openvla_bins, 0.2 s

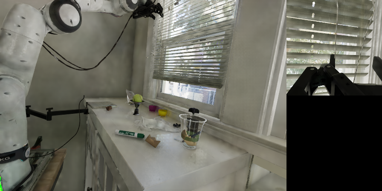R 105 -548 975, 64 19 74, -73 -13 67, 66. Camera 236, 9 -99 -13

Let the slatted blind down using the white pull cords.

128 128 128 128 127 128 192
